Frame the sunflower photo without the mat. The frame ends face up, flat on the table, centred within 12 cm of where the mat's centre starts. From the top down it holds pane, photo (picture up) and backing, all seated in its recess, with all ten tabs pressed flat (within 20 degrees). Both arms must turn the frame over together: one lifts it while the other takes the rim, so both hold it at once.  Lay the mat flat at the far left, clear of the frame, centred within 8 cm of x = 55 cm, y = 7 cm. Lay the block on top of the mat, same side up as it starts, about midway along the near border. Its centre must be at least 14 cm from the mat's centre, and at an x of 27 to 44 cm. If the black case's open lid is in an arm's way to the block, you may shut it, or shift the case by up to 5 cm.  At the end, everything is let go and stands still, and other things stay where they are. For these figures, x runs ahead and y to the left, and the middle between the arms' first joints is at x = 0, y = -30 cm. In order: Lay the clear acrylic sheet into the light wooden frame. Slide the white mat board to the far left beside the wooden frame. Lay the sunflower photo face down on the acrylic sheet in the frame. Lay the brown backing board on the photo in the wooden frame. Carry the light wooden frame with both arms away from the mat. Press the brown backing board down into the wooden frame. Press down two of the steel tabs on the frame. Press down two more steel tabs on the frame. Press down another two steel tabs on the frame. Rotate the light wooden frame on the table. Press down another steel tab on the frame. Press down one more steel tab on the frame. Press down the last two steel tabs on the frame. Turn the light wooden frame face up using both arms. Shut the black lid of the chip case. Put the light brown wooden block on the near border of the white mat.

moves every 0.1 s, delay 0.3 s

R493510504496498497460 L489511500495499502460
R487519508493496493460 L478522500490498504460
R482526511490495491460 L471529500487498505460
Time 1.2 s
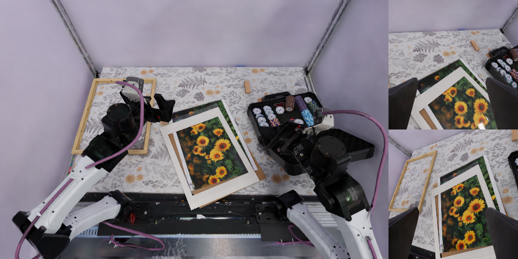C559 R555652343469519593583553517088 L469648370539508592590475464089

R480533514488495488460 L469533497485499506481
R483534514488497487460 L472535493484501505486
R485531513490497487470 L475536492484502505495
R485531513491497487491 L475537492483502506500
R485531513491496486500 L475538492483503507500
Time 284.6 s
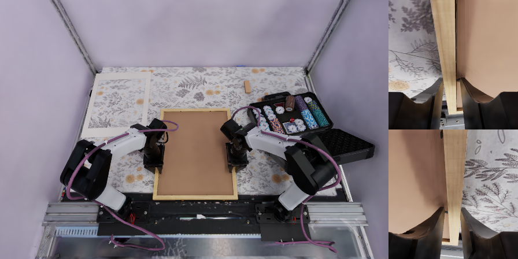C559 R535733340491600502600509500022 L455734339508600500600492497022

R504481498512503519500 L497481502513496481500
R503480498511503522500 L497480504513496478500
R499484501508501517514 L501486504509499483514
R493488503505499512500 L505491503505501489500
R490490504503497507496 L507493503502503494496
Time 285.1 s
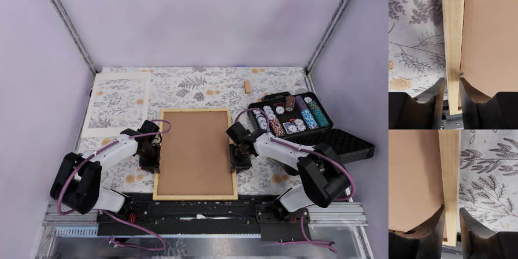C559 R537731338480597513598520498020 L453730338521597512598479501020

R492492502501498505488 L506494502502503496488
R494493500501498504491 L504495502501502498491
R495493500500498503500 L504495502
R496494500501499503500 L503496502
R497494501 L502496502
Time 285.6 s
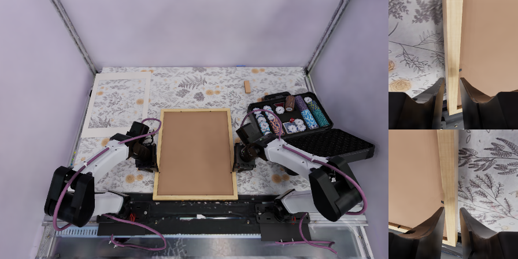C559 R537729339472595517596528499021 L454729339529595515596471500021

R498494501 L502496502
R499496501 L502496503
R500498501 L501496503
L501496503
L501497502
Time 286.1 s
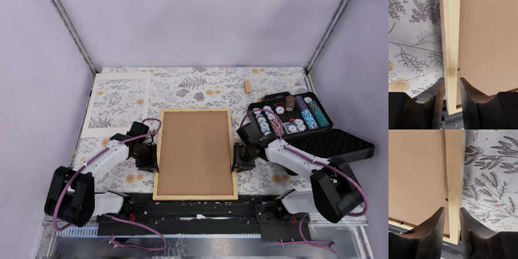C559 R536728339470594517595531500021 L454729339529595514595470500021

L501498500
hold
hold
R501498512500500500491 L499498514500499499491
R502496525501500501491 L498496529501499498491
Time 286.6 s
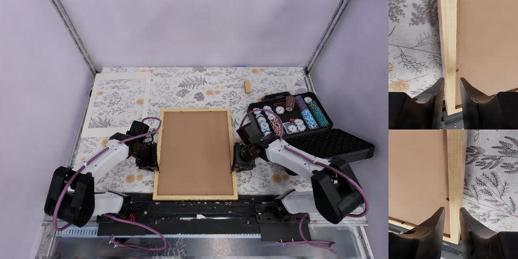C559 R536728339469594517595531500021 L454728340530594515595470499021

R502495533501500502493 L497495539501498497493
R503497537501500503500 L494498544500498497500
R502498535501499503500 L494499545501499497500
R501497534501499503500 L495499545501499497500
R499498532502498504500 L496500542502499497500
R499499528502498504500 L496501535502499497500
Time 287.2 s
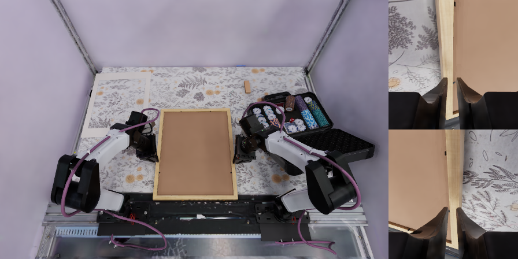C559 R537726349468593519594533498013 L454726352532593517595467501012

R499501522501499503500 L496503529501499497500
R499501519501499503500 L497503524501499497500
R498501515 L497504519
R498503514 L497507515
R499505512 L497508513
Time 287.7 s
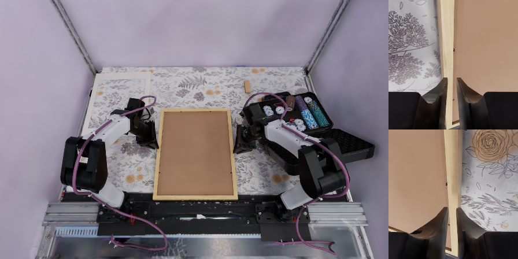C559 R538725359466592520594535498013 L453724365534592519594465501012

R499506513 L496510513
R499505511 L496509512
R498506510 L496511510
R498508507 L496512508
R498510506 L497513506
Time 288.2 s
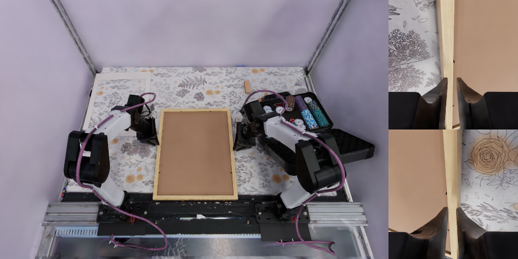C559 R538726362465592520593536498013 L453725368535592518593464501012

R498509505 L496512505
R499508503 L496511503
R500507501 L496511501
R500507500 L496511500
R500507500 L496511500
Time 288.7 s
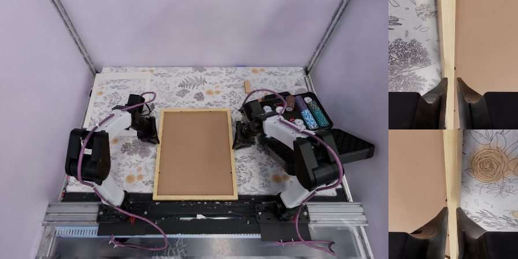C559 R538727364464591521593537499013 L454726370536591520593464500012

R500507499 L496511500
R501506498 L496510498
R501504497 L497508497
R501502497 L499505497
L500502498
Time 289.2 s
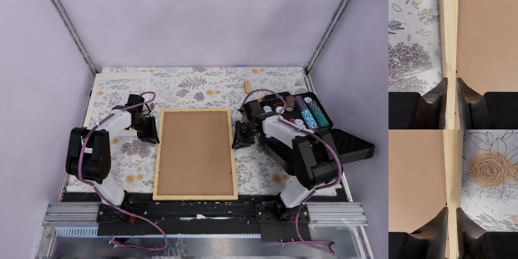C559 R537728365464591521593537500013 L453728371536591520593463501012

hold
hold
hold
R499503498 L501503499
R499506496 L501506499500501500500
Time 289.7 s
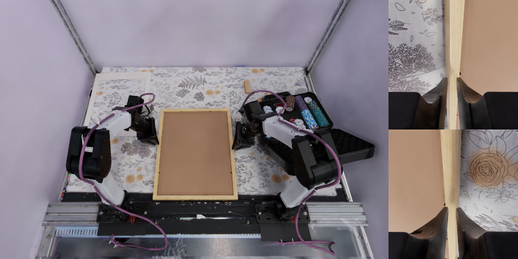C559 R538728364464591520593537499013 L453729370536591520593463502012

R498508496 L501508499
R498507498 L502508499
R498505501 L502506500
R498505502 L502505501
R499505501 L501505502
R499505501 L501505501
R499506501 L501505501
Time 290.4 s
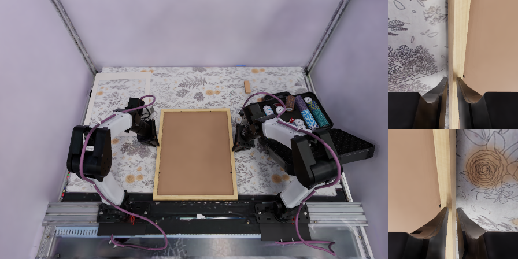C559 R538731363464591520593537499013 L452732370536591519593463502012

R499506501 L500505500
R500505500 L500505500
R500505500 L500505500
R501505499 L500505499
R501506499 L499505499
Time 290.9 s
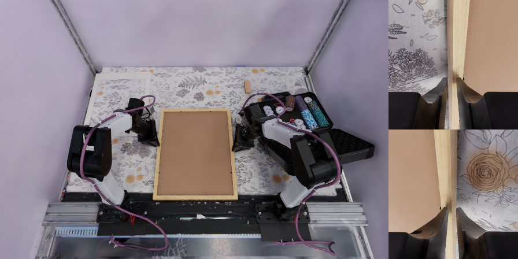C559 R538731363463590521592538500013 L453732370537591520593462501012

R501505499 L499505500
R501505499 L499505500
R501505499 L499505500
R501505499 L499505500
R501505499 L499505500
R493501500 L507501499
R484497500 L516498498
R476494501 L524496498
R471491502 L530494498
R474492502 L527495498
R474493501500500503500 L526496498
R475495501500500506505 L526498498499501495505
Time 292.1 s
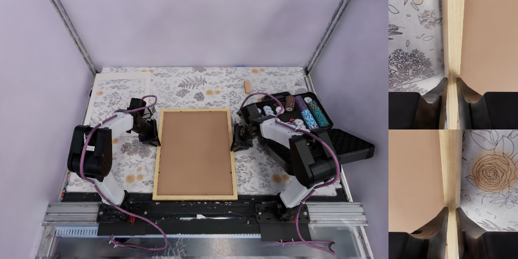C559 R536731363467592521594534499013 L454732370534592520594466501012

R474497501500499507505 L527499498499501494505
R476499500500499507506 L525502497499501493506
R479501499500499507500 L524504496498501493500
R482504499499498506500 L520506496497501494500
R484505498499498505500 L519508496496502495500
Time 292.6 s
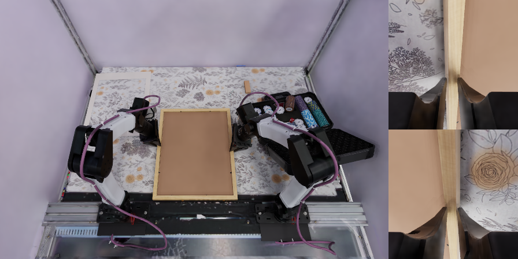C559 R535731363470593521595531498018 L454732370530593521595469501017

R485508499496497500500 L517509496493503500500
R486510499493496495500 L516511497491504505500
R490512499490495489500 L512513498488504511500
R494515499490495485500 L508516498488504516500
R496516499491496483500 L506516498490504518500
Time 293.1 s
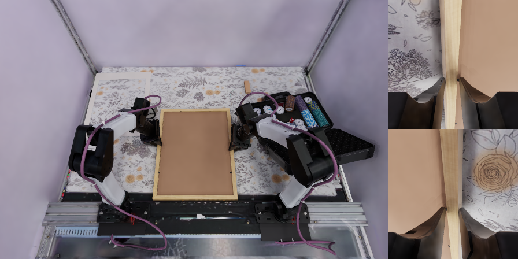C559 R535732364471594518595530497020 L455732370529594518595470502020

R499517499493496482500 L504517499491503519500
R499516500494497484500 L503517499493502516500
R499515499496498487500 L502516500494500514500
R500513499497499490507 L502515499497499510508
R499513499499500492500 L502515499498499507500
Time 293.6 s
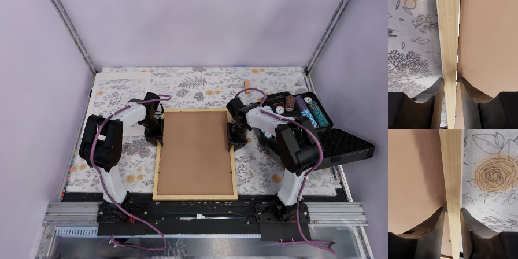C559 R534733364487599504599513499022 L455733371512599504599488499022

R501502499501500495509 L500502499500499504500
R503491499502500496500 L498491499501499503500
R503487498506501504500 L498486499505499496500
R504483498510501510500 L497482499508498489500
R505480498513502517500 L496480499511497482500
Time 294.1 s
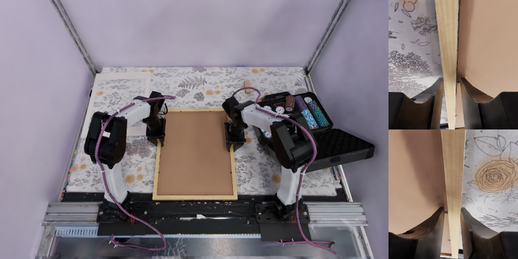C559 R534733364490599503599510499022 L455734371509600503600491500022

R504478499512502521500 L496478499512497477500
R503480504510502516500 L497479502510498483500
R498484507508500511514 L500481505508500490514
R493486508506498507500 L505484507506502495500
R493488505504498505496 L507486505505502497496
